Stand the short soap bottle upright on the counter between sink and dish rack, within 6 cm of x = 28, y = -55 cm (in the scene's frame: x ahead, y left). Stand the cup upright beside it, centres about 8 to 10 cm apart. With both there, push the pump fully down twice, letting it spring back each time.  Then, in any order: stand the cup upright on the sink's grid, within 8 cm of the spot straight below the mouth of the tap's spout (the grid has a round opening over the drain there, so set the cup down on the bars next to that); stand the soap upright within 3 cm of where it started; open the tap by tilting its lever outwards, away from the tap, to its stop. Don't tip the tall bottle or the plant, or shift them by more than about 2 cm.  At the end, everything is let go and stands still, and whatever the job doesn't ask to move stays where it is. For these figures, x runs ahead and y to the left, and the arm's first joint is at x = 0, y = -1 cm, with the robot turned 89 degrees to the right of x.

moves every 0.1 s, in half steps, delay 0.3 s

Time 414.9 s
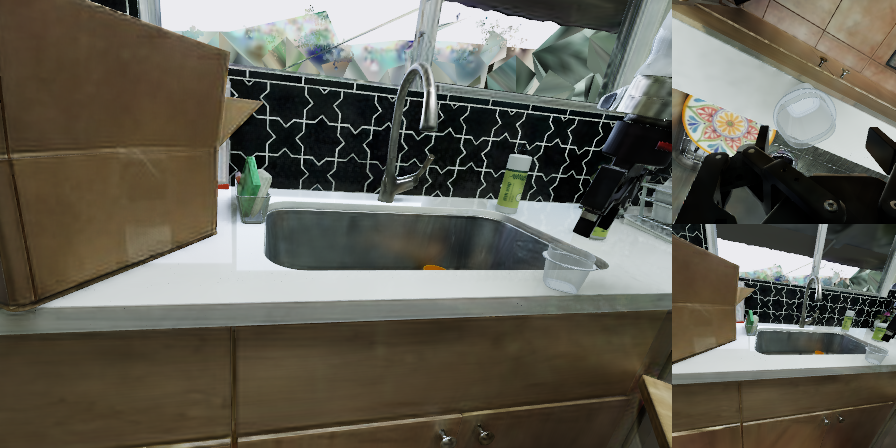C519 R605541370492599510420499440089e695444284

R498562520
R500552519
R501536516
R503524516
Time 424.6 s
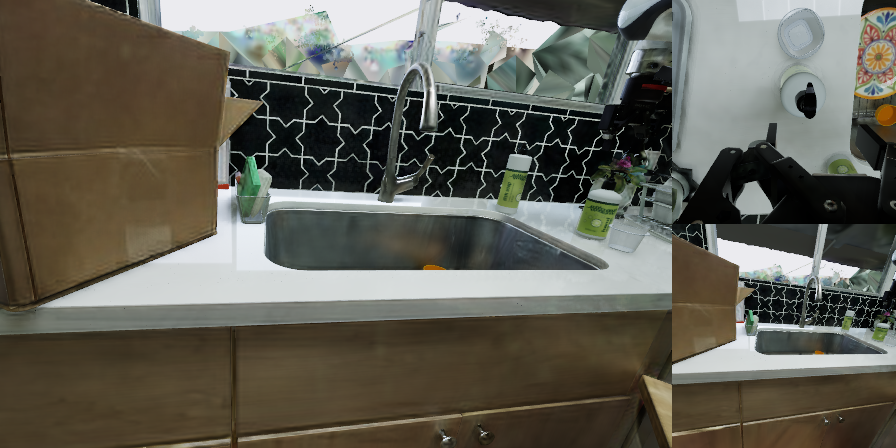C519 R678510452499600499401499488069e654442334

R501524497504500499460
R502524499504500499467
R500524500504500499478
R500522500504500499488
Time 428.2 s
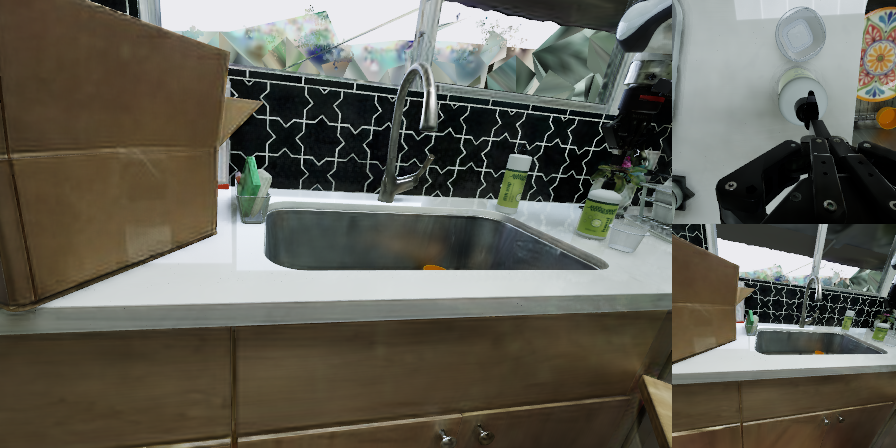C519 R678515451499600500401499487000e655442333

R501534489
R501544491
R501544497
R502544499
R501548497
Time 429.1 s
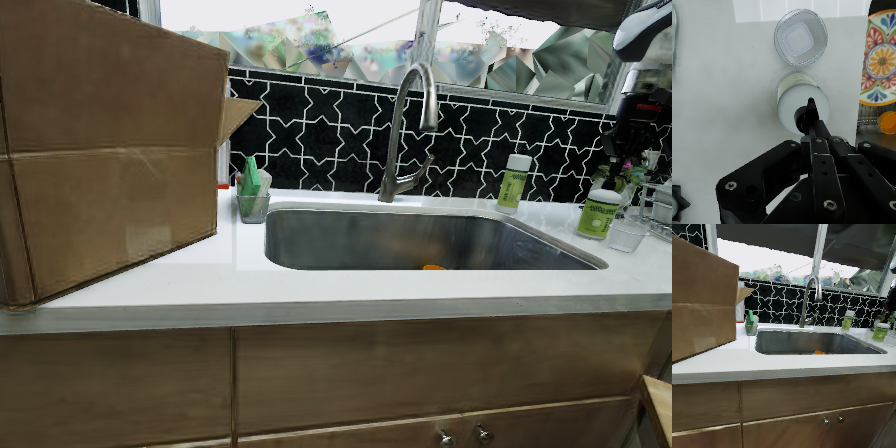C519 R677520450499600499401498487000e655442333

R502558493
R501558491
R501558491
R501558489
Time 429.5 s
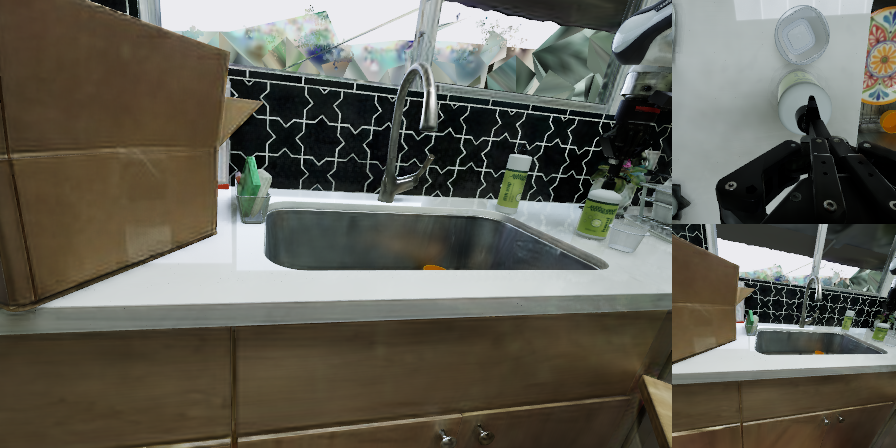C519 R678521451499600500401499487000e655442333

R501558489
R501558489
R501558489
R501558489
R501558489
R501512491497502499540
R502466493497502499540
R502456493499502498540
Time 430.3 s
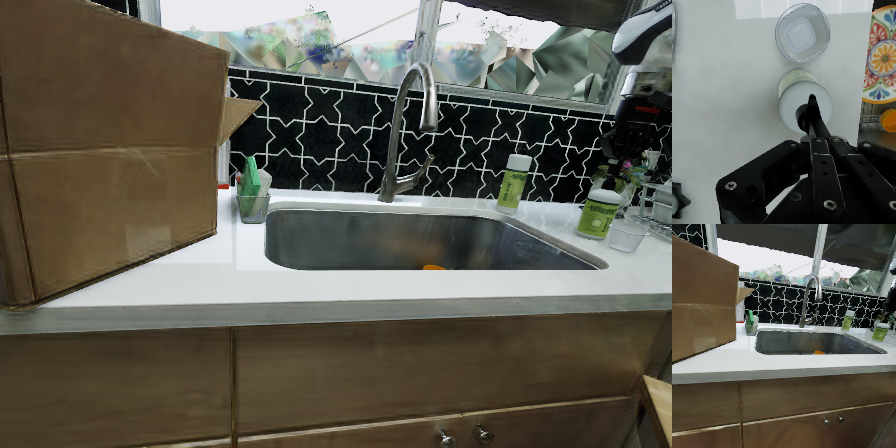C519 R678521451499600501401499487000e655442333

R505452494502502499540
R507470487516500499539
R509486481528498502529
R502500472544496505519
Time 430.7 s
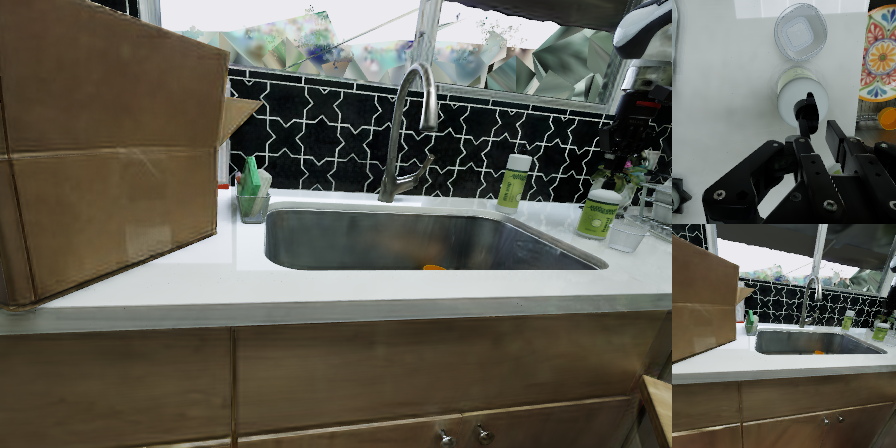C519 R677517452499600501401499487028e655441332

R490512461552494511509
R478524457548492514500
R467534456543490518500
R463544468532490515500
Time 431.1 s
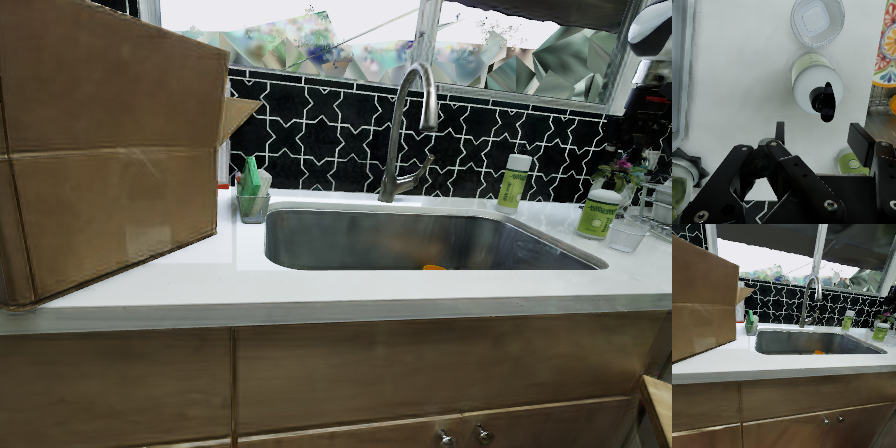C519 R682515453502599514401504488062e660439326

R465552482520492510500
R467556496512494505500
R473558508507494502500
R479552513505496503500
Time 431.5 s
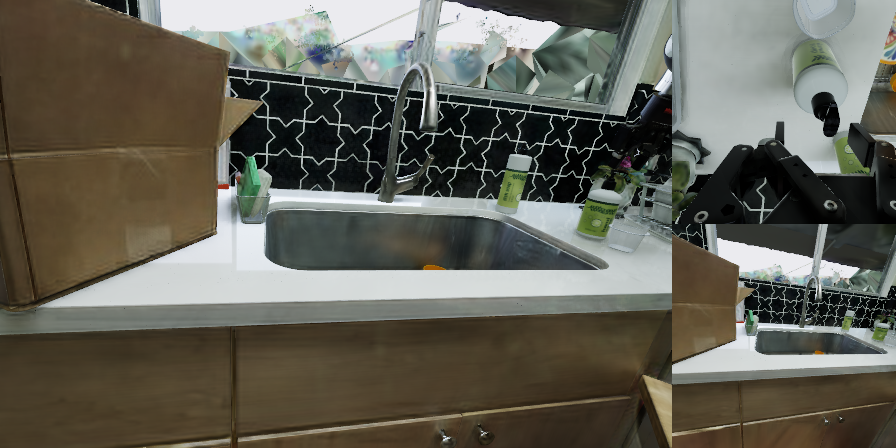C519 R681520450496594534401501486062e671436312

R486546515
R493532511
R494520508
R495512504
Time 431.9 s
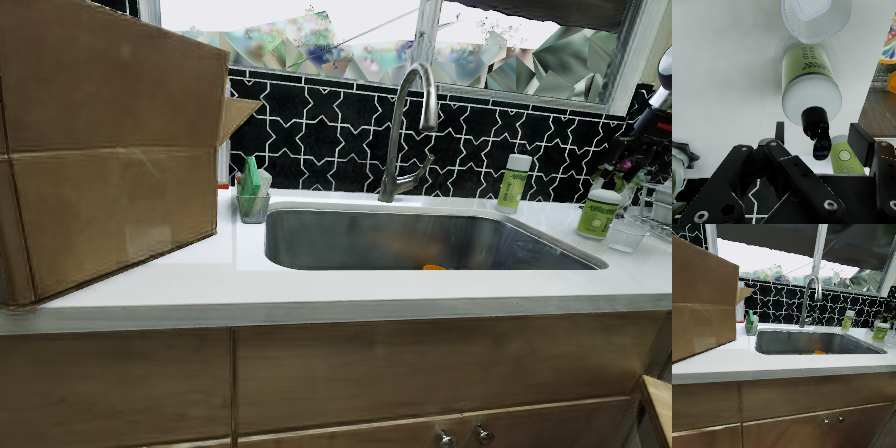C519 R679526451495593535401500485062e671436313

R494506502504496501500
R494506502504496501500
R492506502504496501500
R493506498
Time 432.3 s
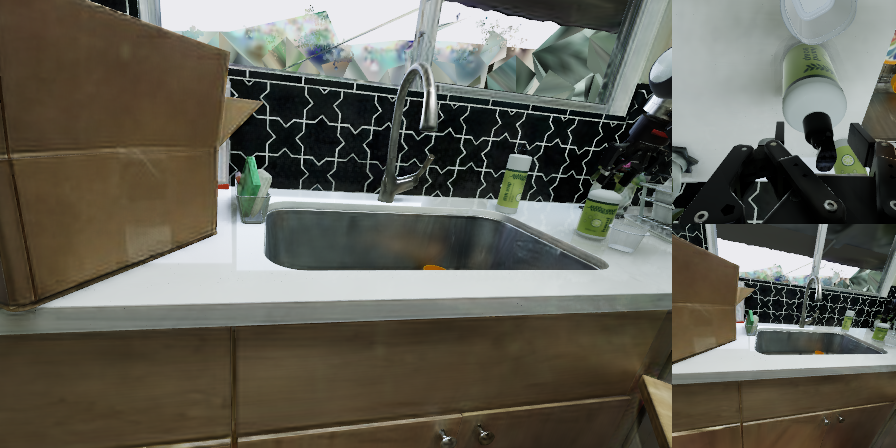C519 R679528452495594535401500486062e669436315

R493506498
R495502497
R497498497
R497496497
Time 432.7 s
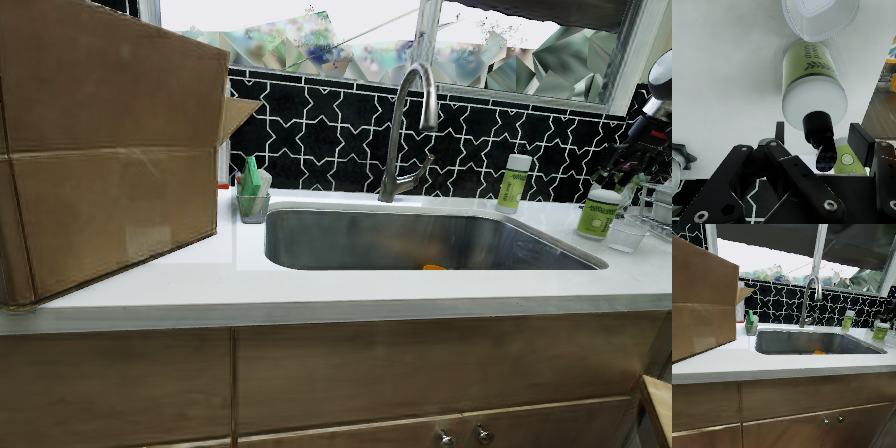C519 R678529452495593536401501485062e669436315

R499496496
R499496498
hold
hold
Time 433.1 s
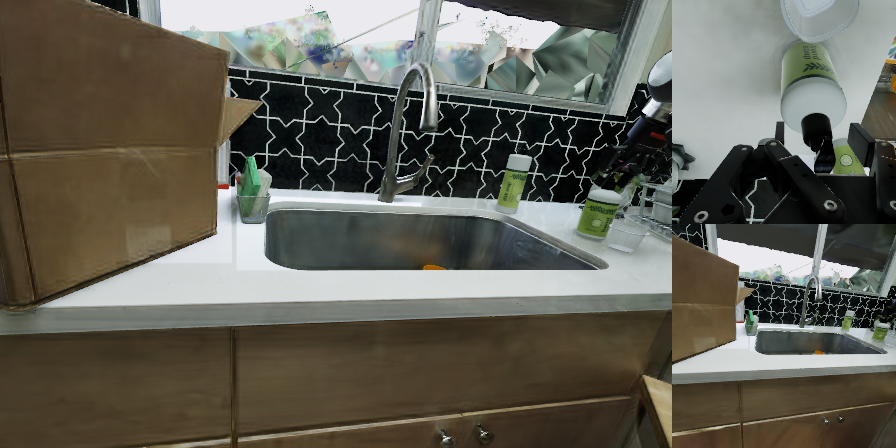C519 R678529452495593537401501484062e669436315

hold
hold
hold
R500502500498500501460
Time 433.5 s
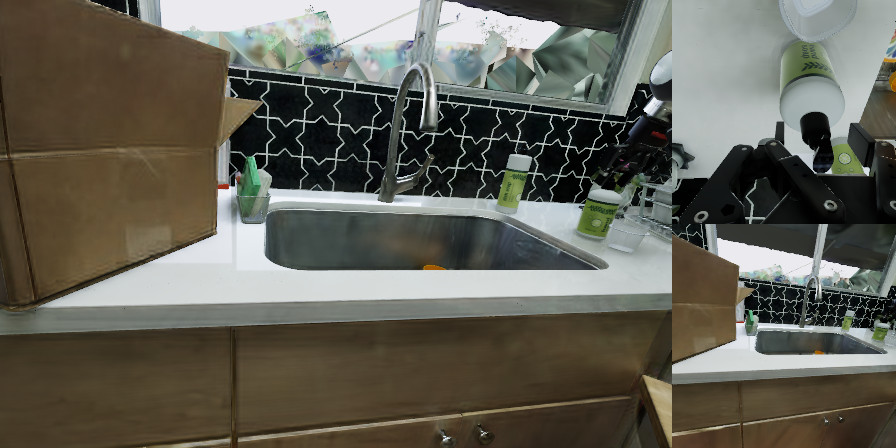C519 R678529452494593537401500484062e670436314

R500502500498500501460
R500502500498500501460
R500502500498500501460
R502502499497500499463
R500502500497500499473
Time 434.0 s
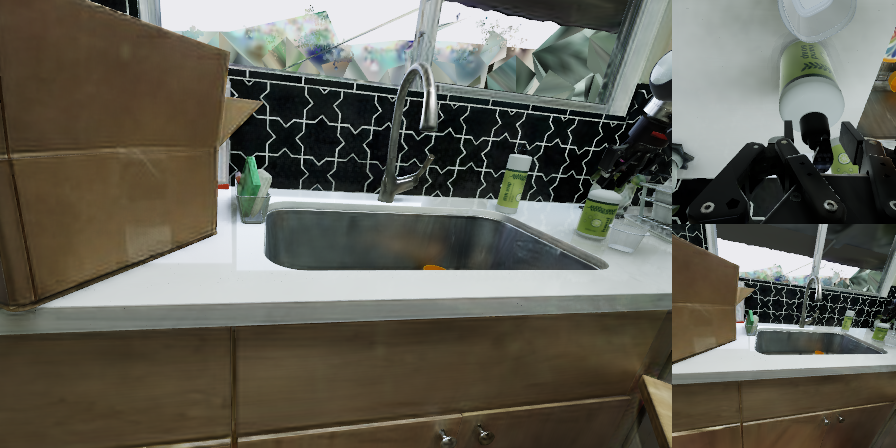C519 R678529452494593537401500484043e670436314

R498486501497504499475
R498470501497506499475
R472460511499514498475
R445448524499520498490
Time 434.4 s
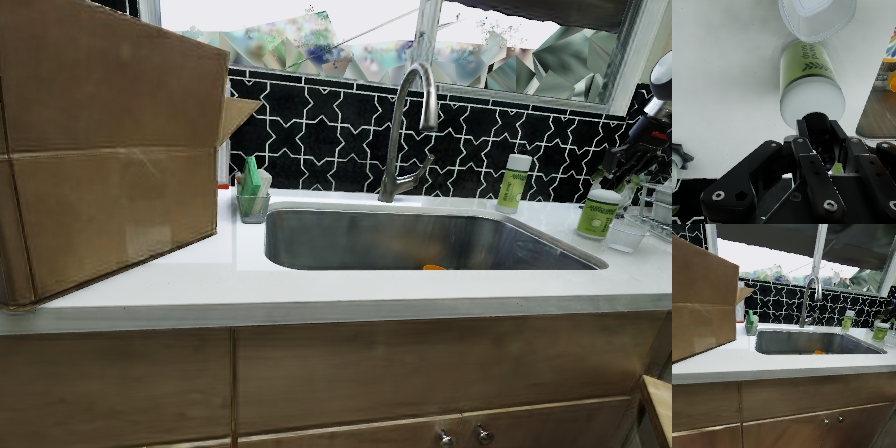C519 R678529452494593537401500484025e670436314

R396444543502530499490
R361444559502538499490
R340450578503544497490
R330458594502548493490
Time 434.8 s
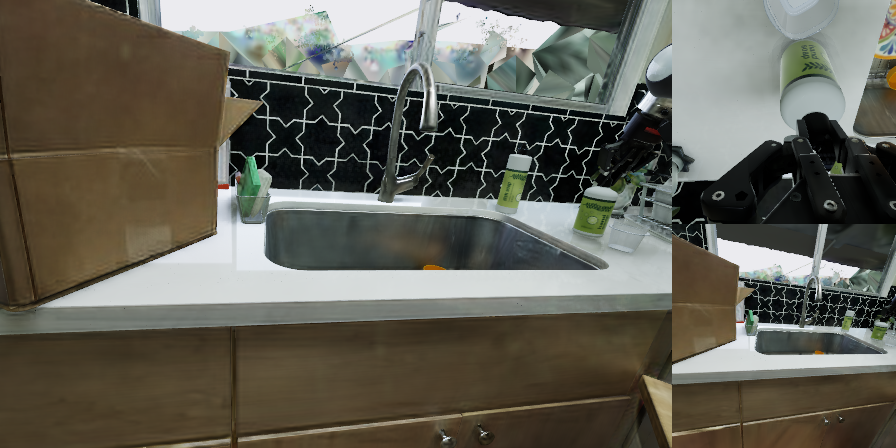C519 R673527452495593536401499489025e668436315

R340466618501550491490
R351474639501552491490
R374482666501552491490
R389490686502552493490
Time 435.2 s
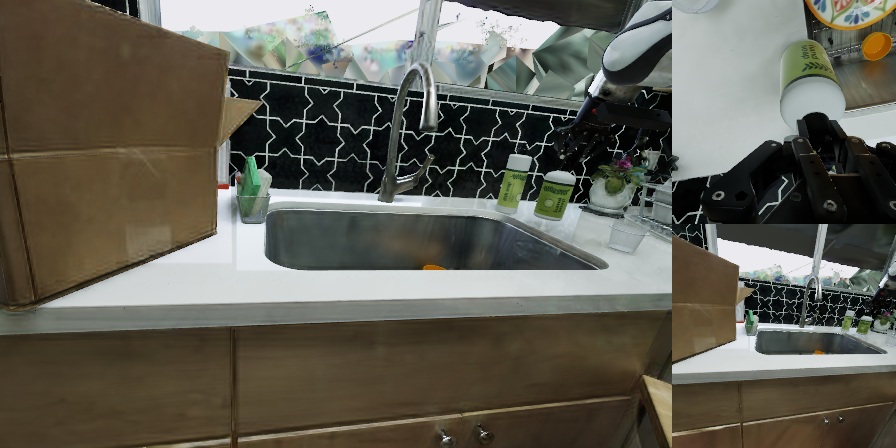C519 R647520460499593536400496507025e660438320

R417500690502546493490
R440508689501542491490
R466520664504534492490
R478520641507526496490
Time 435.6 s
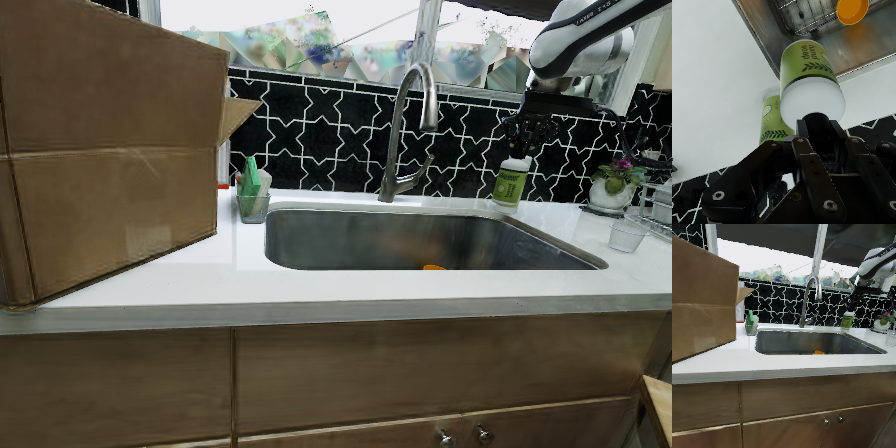C519 R625518480509594533405498532025e640449340

R481514605510516497490
R488524562506510500490
R498526534503508501490
R504522520501508502490
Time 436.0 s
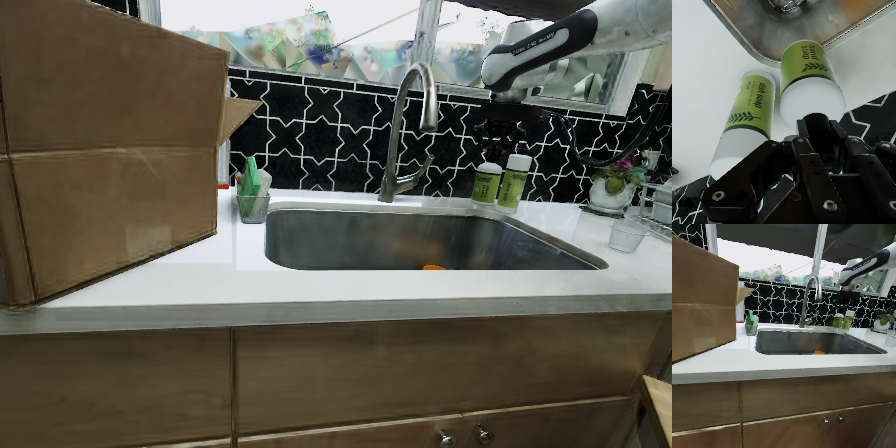C519 R621524498517593532410501544025e631466357

R507516515501508504490
R507514515503508503490
R506510513503506503490
R506508513503506503490
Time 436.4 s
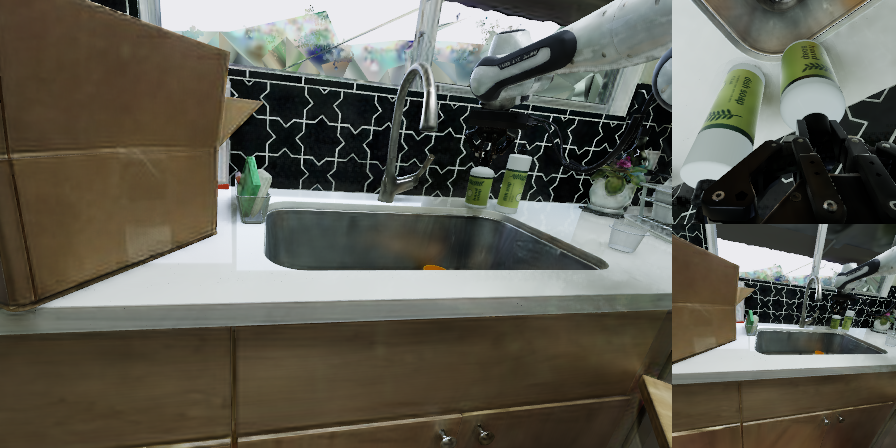C519 R619528501518593532410502545025e630472361

R506506513503506503490
R506506513503506503490
R506506513503506503490
R506506513503506503490
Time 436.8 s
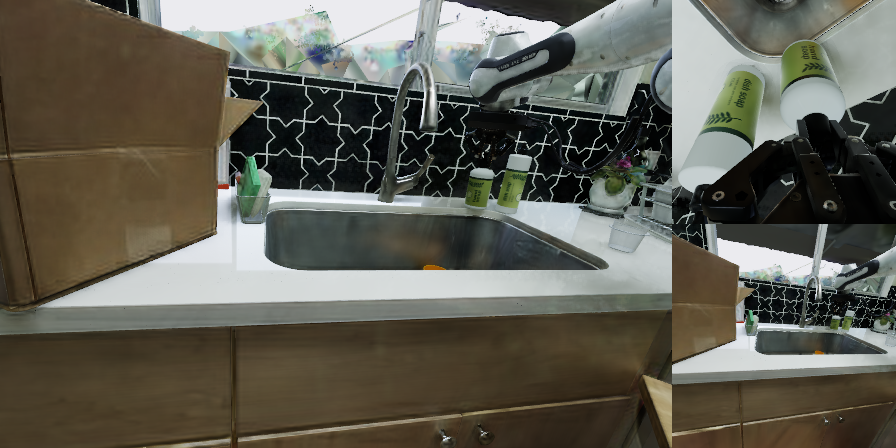C519 R619528501518593532411502545025e630472362

R506506513503504503490
R506504513
R505504509
R502504506
R501504504
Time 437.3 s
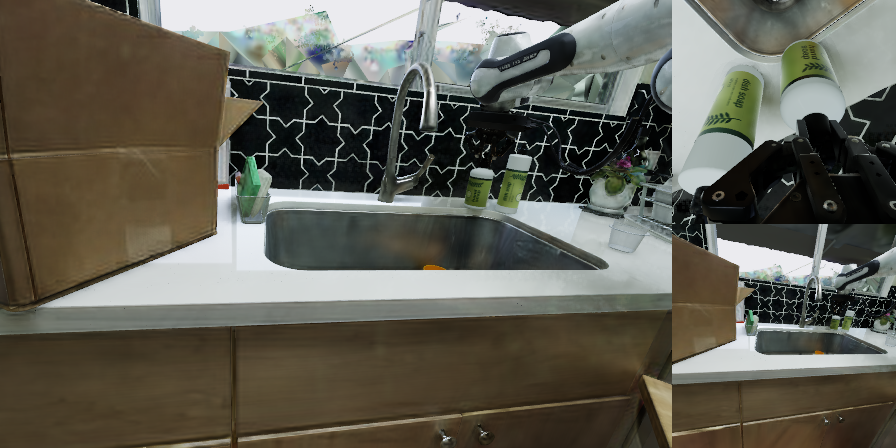C519 R620529502517593532412500547025e631472362

R501504502
R501504502
R500504500
R502504499
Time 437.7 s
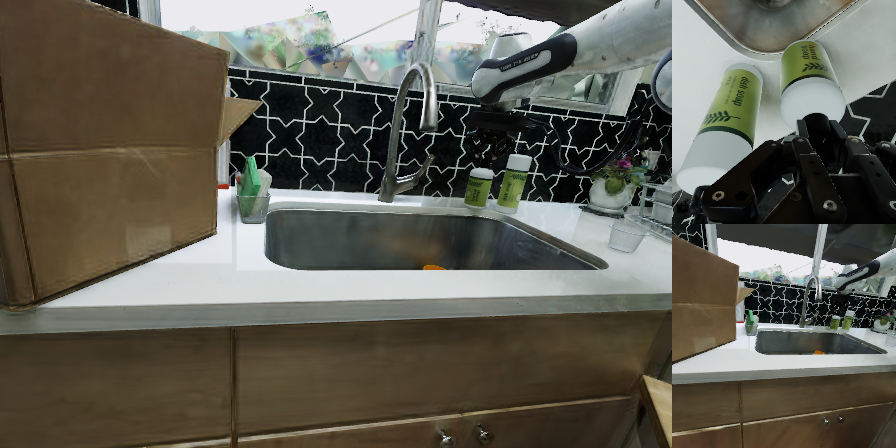C519 R620529502517593533412499547025e631472363

R502504499
R502504499
R502504499
R502504499500500500540
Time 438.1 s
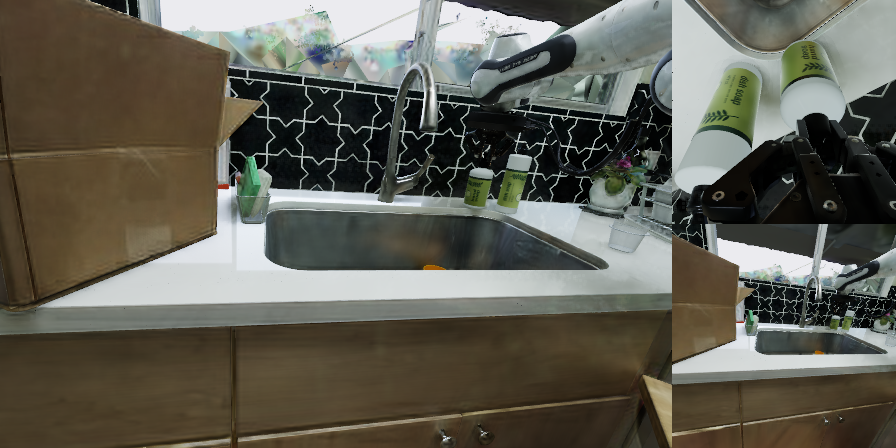C519 R620529503517593533412500547025e631473363

R502504499500500500540
R502504499500500500540
R501500497500500500540
R493490483498500501540
R487480471498500501534
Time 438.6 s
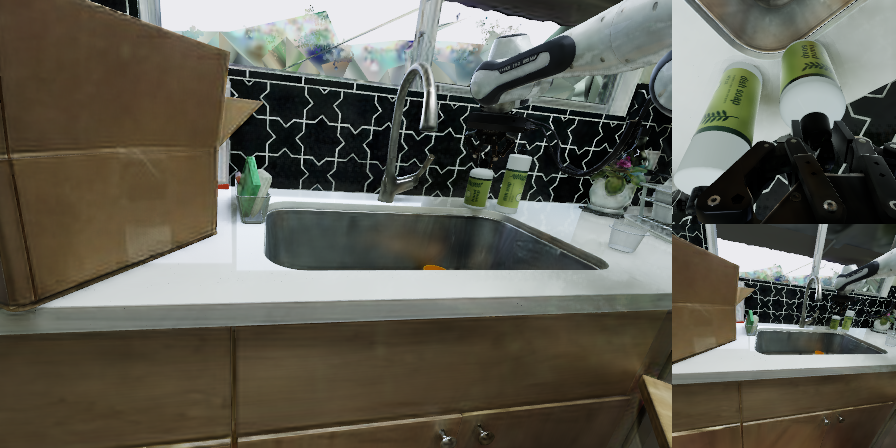C519 R620530503517593533412500547045e631473363

R476466436498500501524
R467452403498498501514
R495460365492490502500
R527472334489482506500
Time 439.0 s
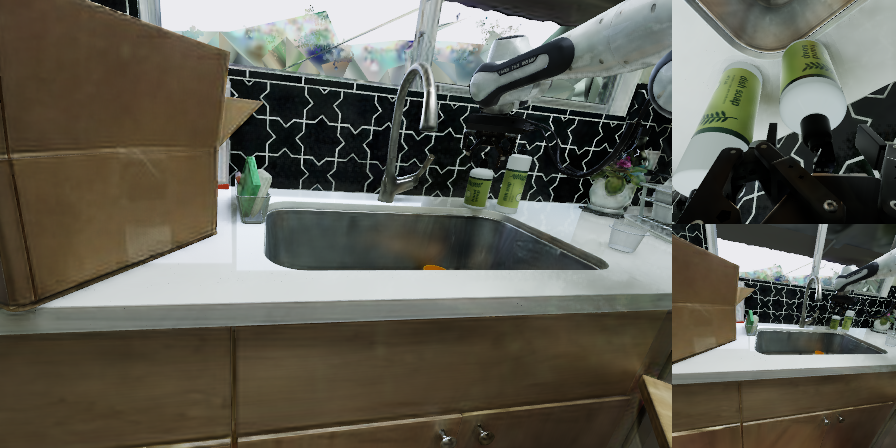C519 R619529502518592533412501547084e631470361

R570494310483474507500
R597512289480466509500
R615530279476460510500
R620544271475458512500
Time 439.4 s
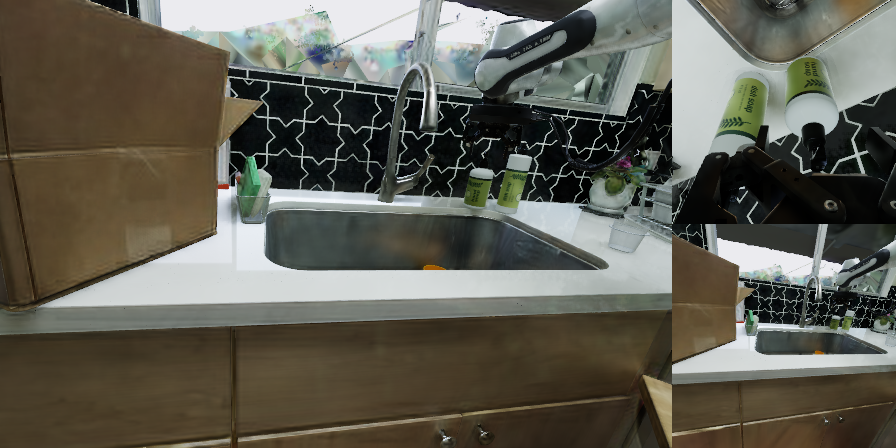C519 R618523492519592535410502544089e631460351

R626552282475456514500
R624548297477454514500
R630544314480452515500
R633542332481454514500
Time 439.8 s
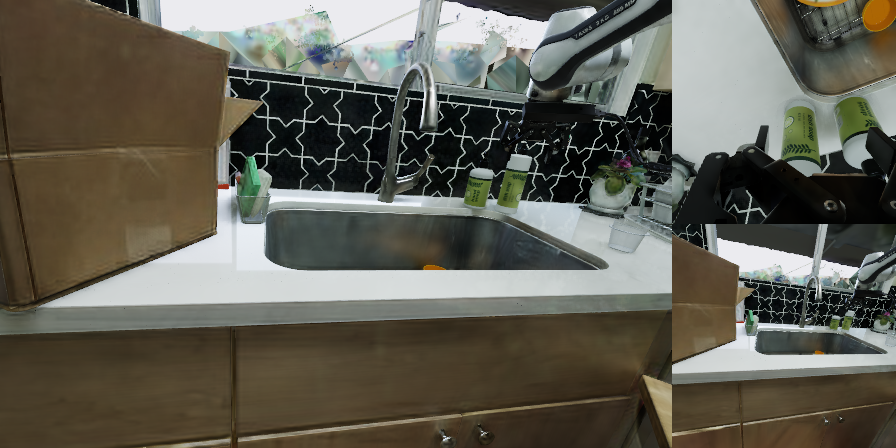C519 R637524468515595529405506530089e645444333

R634540353486456515500
R627540372488460514500
R605534393489464512500
R584530413491470511500
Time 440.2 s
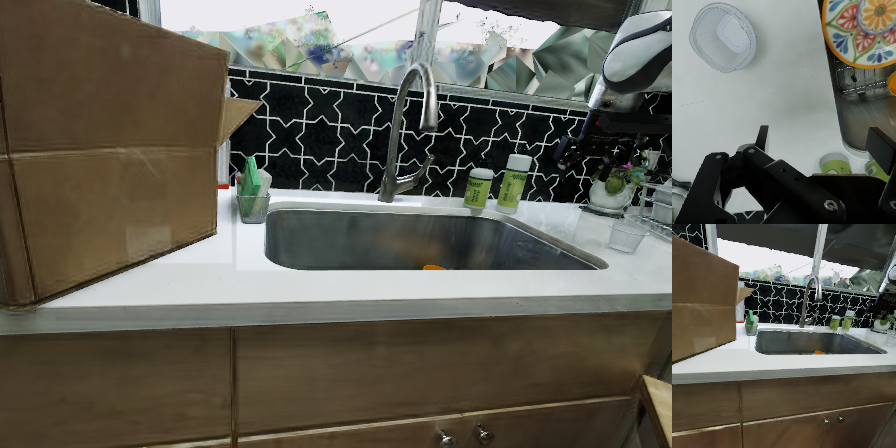C519 R663530443507598519400506507089e665437316

R553522435494476508500
R533518452494482508500
R514512466496488508500
R504508473495492506500
